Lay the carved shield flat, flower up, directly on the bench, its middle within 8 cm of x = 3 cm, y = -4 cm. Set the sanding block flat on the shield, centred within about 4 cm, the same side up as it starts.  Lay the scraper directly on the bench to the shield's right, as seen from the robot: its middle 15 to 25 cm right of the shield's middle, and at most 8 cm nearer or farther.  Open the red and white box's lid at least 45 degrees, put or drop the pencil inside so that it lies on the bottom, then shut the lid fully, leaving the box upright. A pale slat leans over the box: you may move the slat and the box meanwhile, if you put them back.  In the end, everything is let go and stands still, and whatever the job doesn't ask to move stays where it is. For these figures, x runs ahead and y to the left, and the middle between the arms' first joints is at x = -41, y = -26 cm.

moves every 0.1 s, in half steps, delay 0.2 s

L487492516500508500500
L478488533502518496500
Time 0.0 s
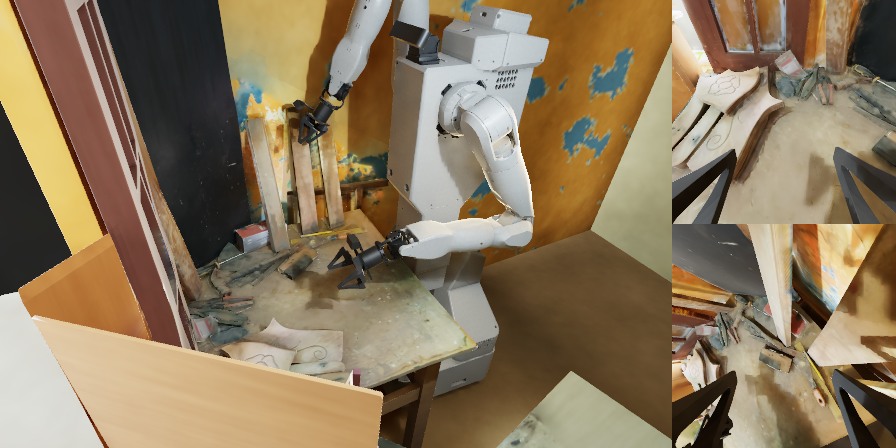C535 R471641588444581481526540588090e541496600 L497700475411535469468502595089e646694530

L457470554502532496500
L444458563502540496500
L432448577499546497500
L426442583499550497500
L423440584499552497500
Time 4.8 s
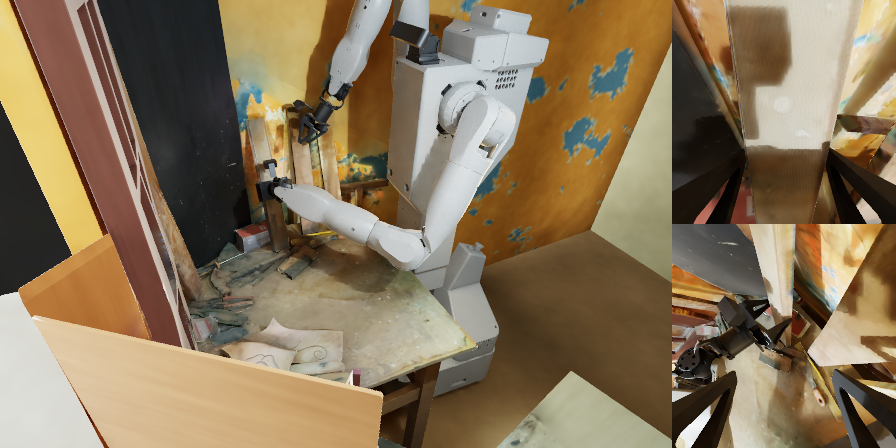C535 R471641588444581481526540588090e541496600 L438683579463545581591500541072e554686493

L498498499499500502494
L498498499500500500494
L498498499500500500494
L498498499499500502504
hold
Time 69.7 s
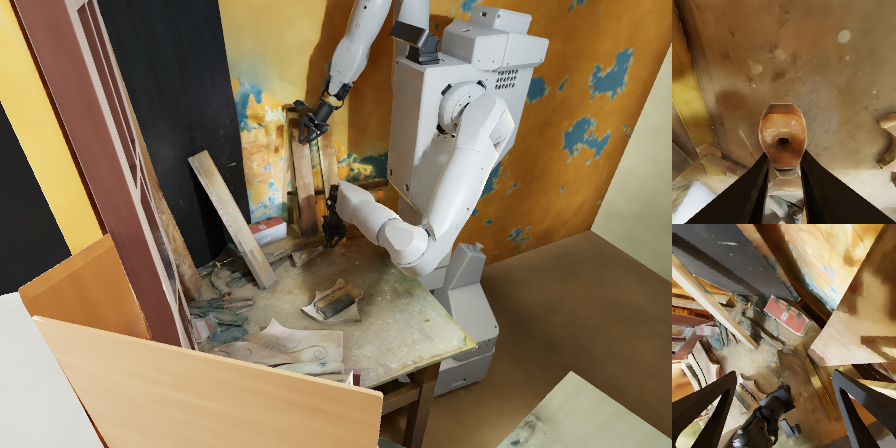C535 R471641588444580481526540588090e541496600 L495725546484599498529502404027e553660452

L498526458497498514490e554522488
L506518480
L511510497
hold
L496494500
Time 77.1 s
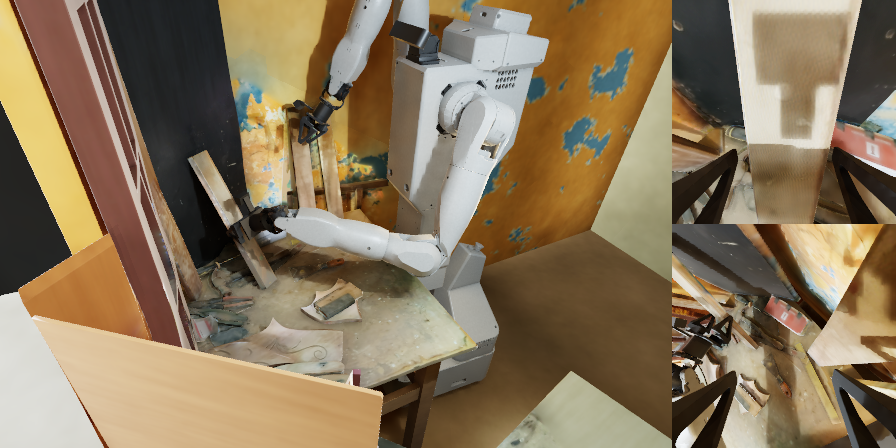C535 R471641588444580481526540588090e541496600 L418688524424546546551500586085e564691492

L498496499499500502488
L498496499499500502488
L498496499497500501488
L498498499498500499494
L499498497500500500494
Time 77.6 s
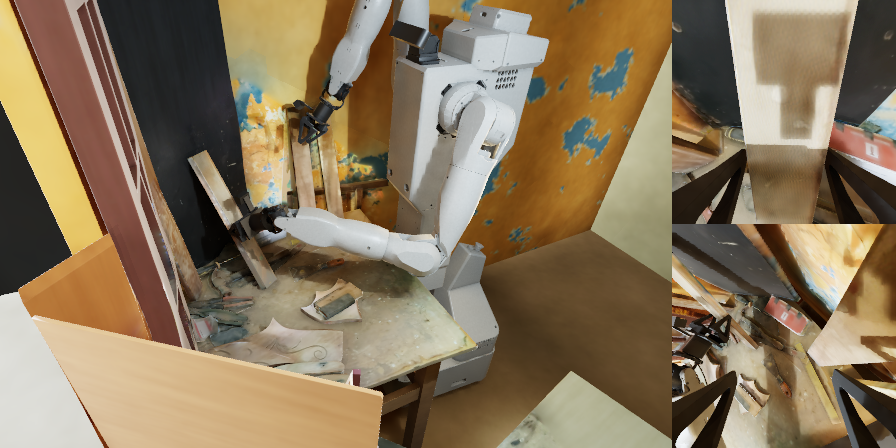C535 R471641588444580481526540588090e541496600 L418688524424546546552500586071e564691492

L498496499499500502494
L499498502499500502504
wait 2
L507482495
L516468488
L530448498503504499500
L538438500504508500500
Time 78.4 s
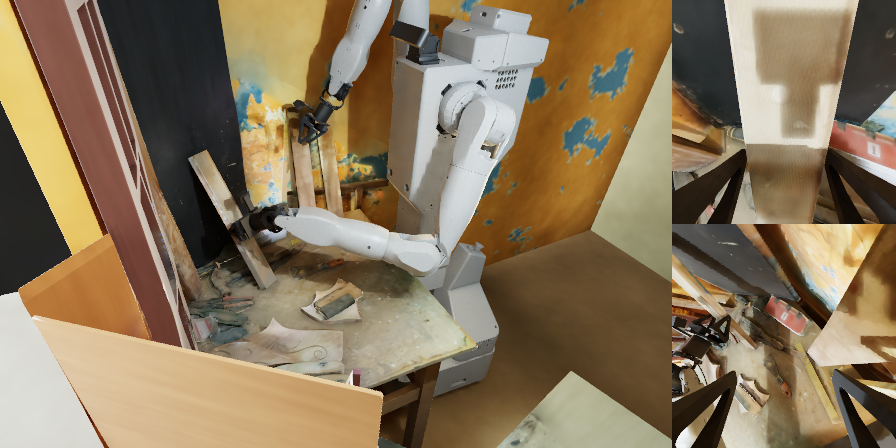C535 R471641588444580481526540588090e541496600 L418688524424547545551501586071e564691492

L548442537505518503500
L556452569506526501500
L561462594504534500500
L564466609504538500500
L551468612504538500500
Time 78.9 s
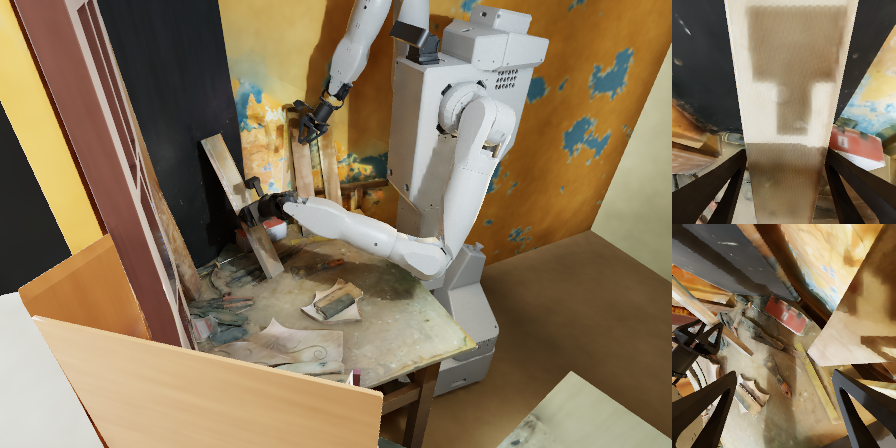C535 R471641588444580481526540588090e541496600 L428676530429547553561502579071e566690487

L539468609505536503500
L519478608504534502500
L508488611504534500500e448478508
L500490598504528500500e446478512
L499486581504524500500
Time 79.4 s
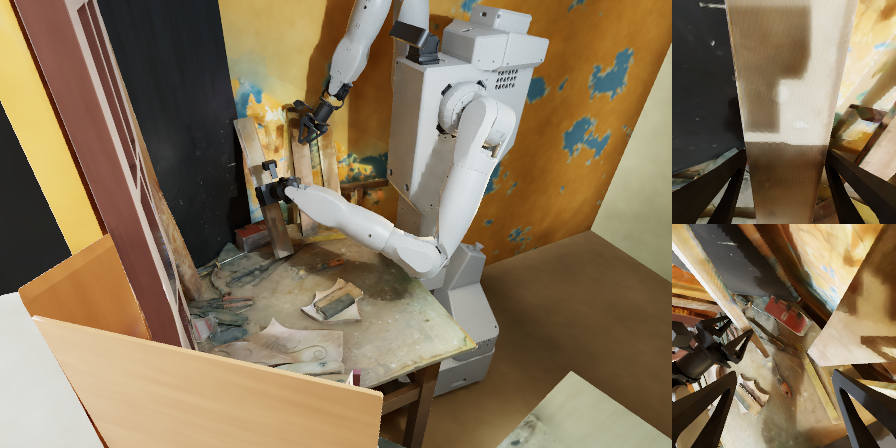C535 R471641588444580481526540588090e541496600 L439674555448547571581502559071e563689486

L498486555504518500500
L496486541504512500500
L501488523504508500500
L502488513
L504488505
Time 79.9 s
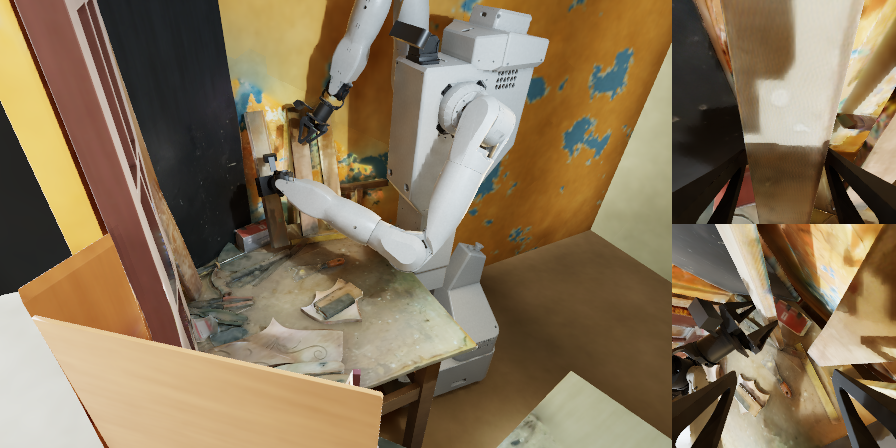C535 R471641588444580481526540588090e541496600 L438675573461547579590502543070e554685489

L503488504
L504488505
L504488505
L503490504
L501492503
L501494503
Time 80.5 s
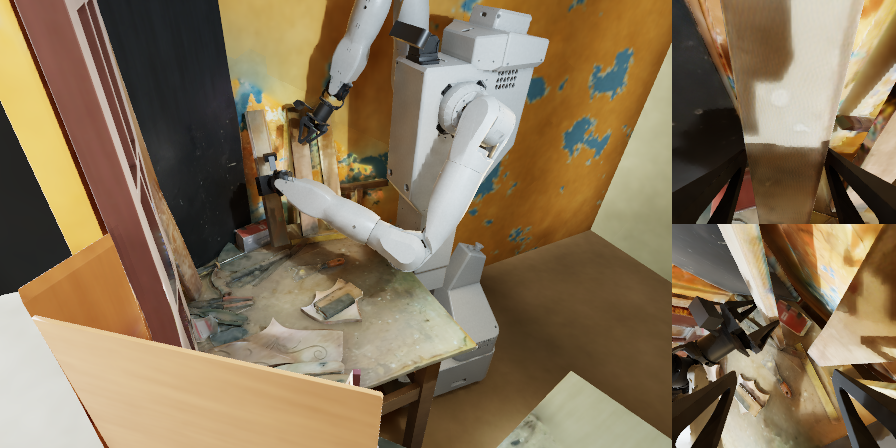C535 R471641588444580481526540588090e541496600 L439675574462546580591502542070e553685489

L503496504
hold
hold
hold
hold
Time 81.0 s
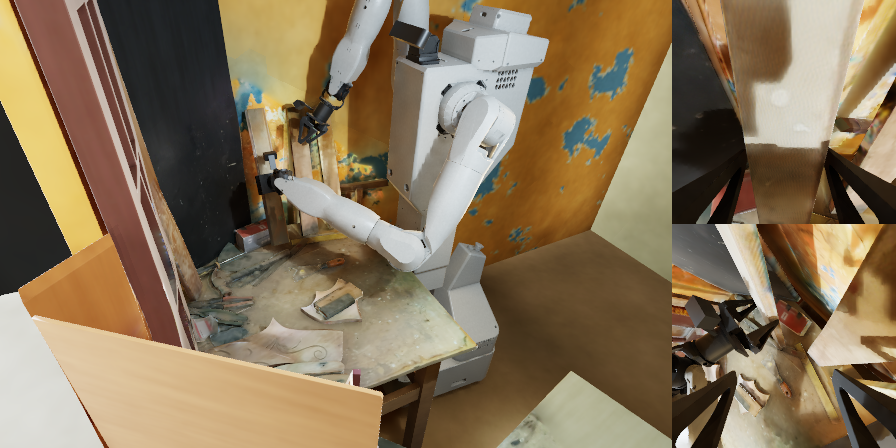C535 R471641588444580481526540588090e541496600 L439674574463545581591501541070e553685489

L499516502
L500530504502500501500
L500542504
L502544505502500501500
L499538506
L498530508
L494520508
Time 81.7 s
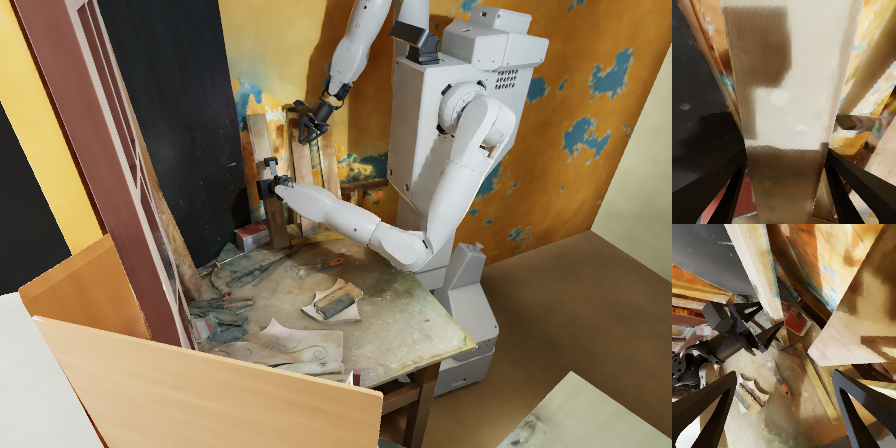C535 R471641588444580481526540588090e541496600 L439680575463544582591501540070e555686490

L494518511
L496516507499500502521
L498512504499498502521
L499514497498498499514
L500516496
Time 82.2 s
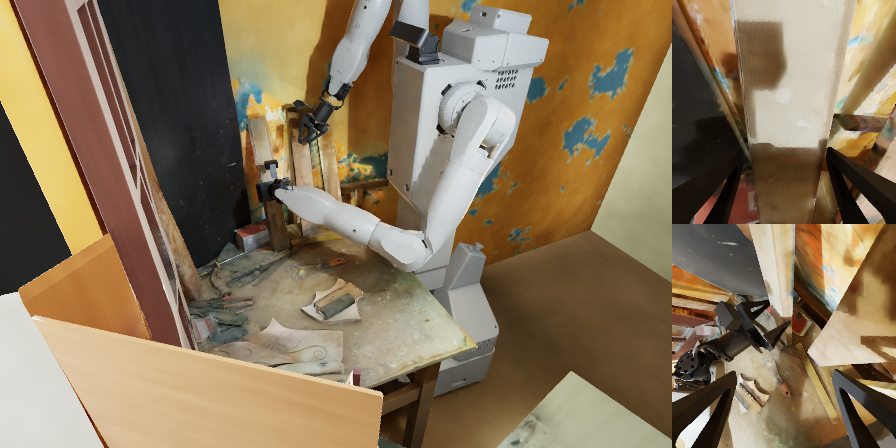C535 R471641588444580481526540588090e541496600 L438682578463542583592502540081e555687492

L500516496
L502516496
L502514496
L499508497
L501506498
L501504498
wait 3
L507494483
L513484466
L526474443
L531464426
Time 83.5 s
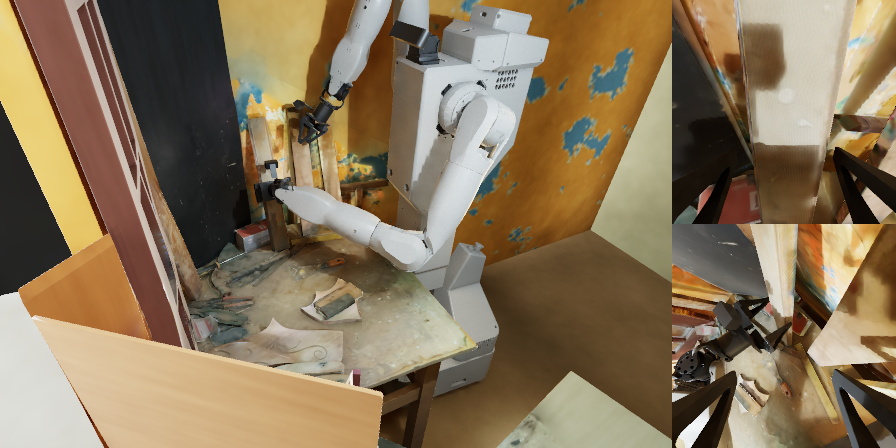C535 R471641588444580481526540588090e541496600 L439682576462542583591502540089e556687491

L533466425
L532470431
L526480451
L519484465
L511494483
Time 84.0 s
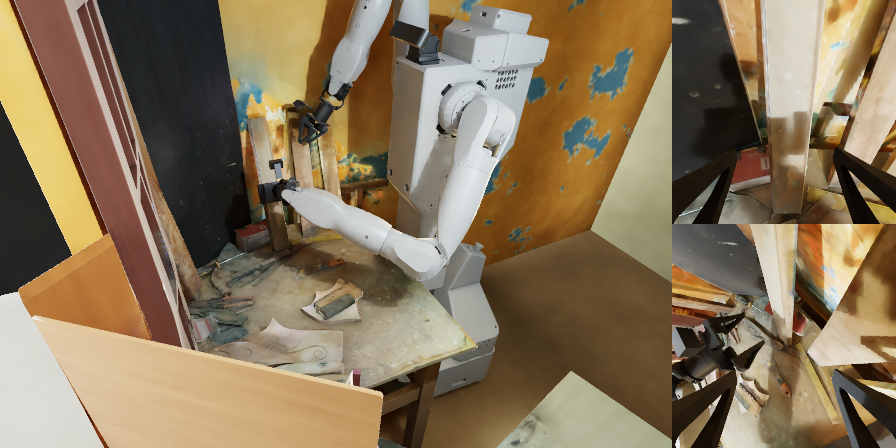C535 R471641588444580481526540588090e541496600 L445673560461542582591503541089e562686480

L506496497
L505498503
L504498505
L503498504
L503498504
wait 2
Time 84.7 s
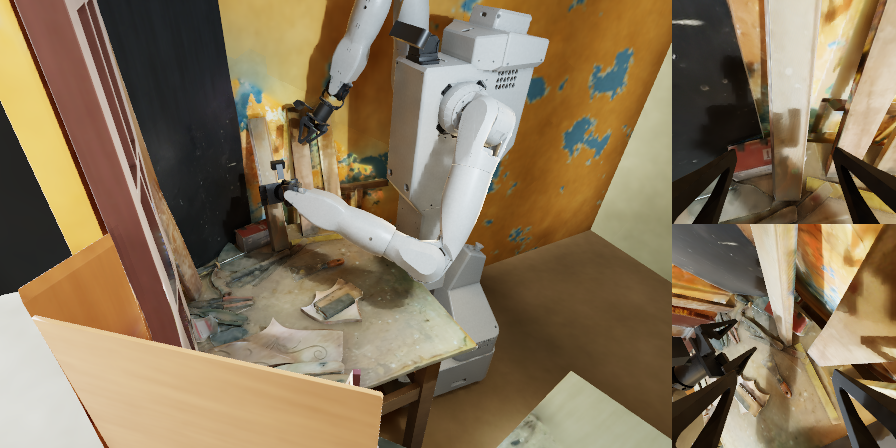C535 R471641588444580481526540588090e541496600 L447672556461543582591503541089e564685477

hold
hold
hold
hold
hold
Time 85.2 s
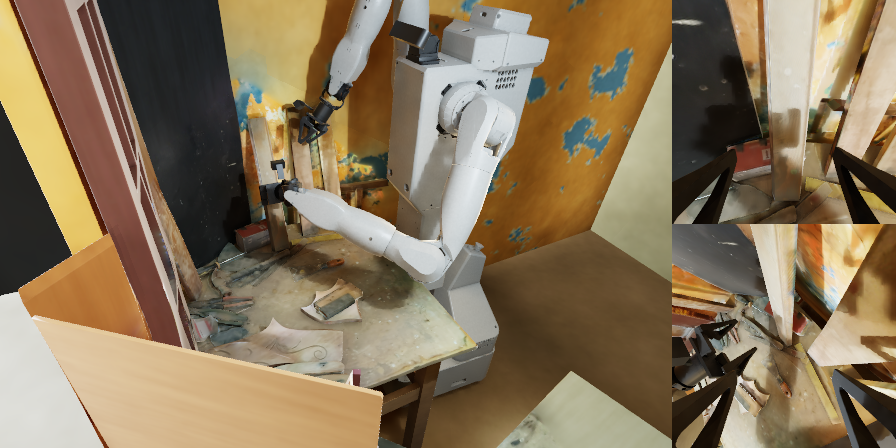C535 R471641588444580481526540588090e541496600 L447672556462543582591503541089e564685477

hold
hold
hold
hold
hold
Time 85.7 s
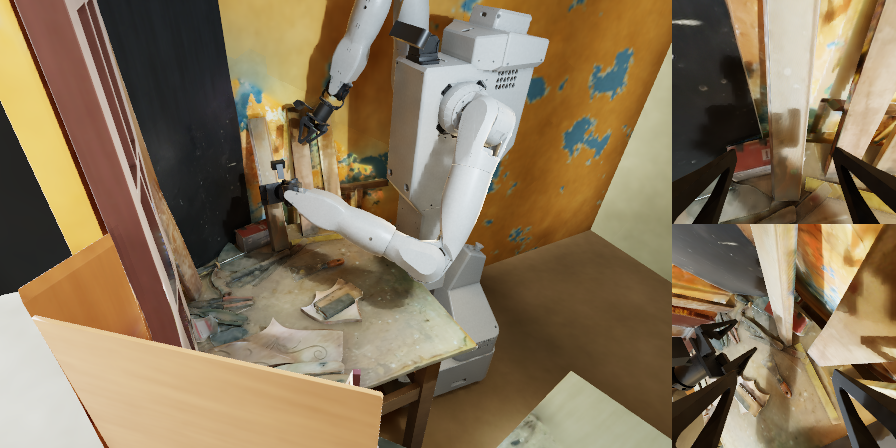C535 R471641588444580481526540588090e541496600 L447672556462543582591503541089e564685477

done
